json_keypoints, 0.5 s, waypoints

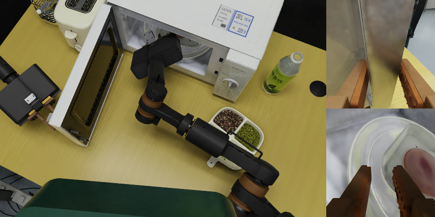R 616 42 102, 84 9 -53, 34 -85 39, 16. L 315 281 140, -60 -75 -26, -78 62 1, 21. Camera 123 -21 886, 32 3 -95, 9 -100 0
{"right": {"points": [515.0, 31.1, 165.8, 609.7, 57.4, 94.6, 622.1, 26.2, 108.9]}, "left": {"points": [387.2, 372.0, 171.4, 298.6, 294.4, 140.4, 331.1, 268.6, 140.0]}}

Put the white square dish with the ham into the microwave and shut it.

{"right": {"points": [409.6, 4.7, 191.5, 504.2, 32.2, 120.2, 517.3, -1.0, 135.3]}, "left": {"points": [387.2, 372.2, 171.5, 300.2, 293.4, 140.4, 329.6, 270.0, 140.1]}}
